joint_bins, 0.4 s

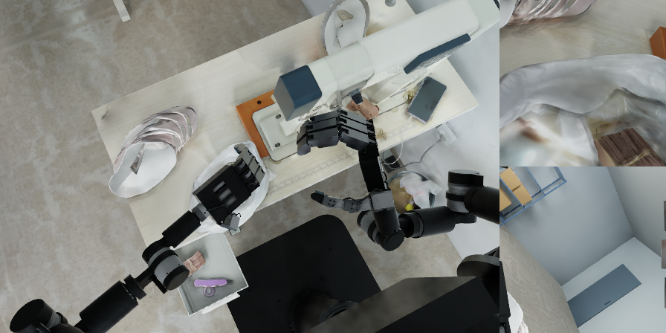R joints 113 -73 -144 -101 72 -61 -32, 294 -39 447, 26 92 -31, -96 20 -21, 80, tips -112 -54 138, -135 -143 137, -110 -163 136, -85 -182 129. L joints -123 -39 -18 105 120 -3 46, 425 108 89, 40 20 -90, 76 -61 21, 114, tips -110 44 143, -160 173 128, -134 194 128, -106 212 122. Camera 164 165 1211, 26 -12 -96, -43 -90 0

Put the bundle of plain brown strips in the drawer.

128 128 128 128 128 128 128 178 128 128 128 128 128 128 128 128 128 128 128 128 147 127 105 132 137 142 135 254 128 128 128 128 128 128 128 128 128 128 128 128
